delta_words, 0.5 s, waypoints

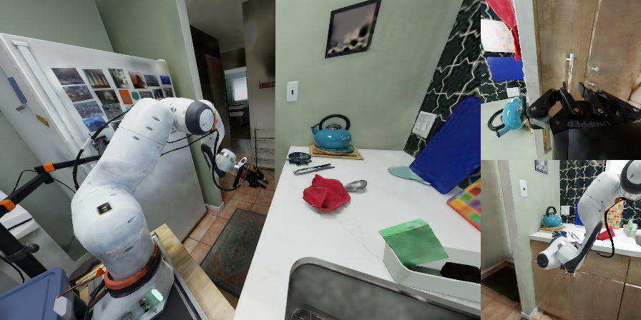R 104 497 717, 83 42 -37, -39 91 17, 37. Camera 396, -4 41 91, 100 10 0

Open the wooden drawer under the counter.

R right 72 down 45 near 33 tipleft 1 open 1
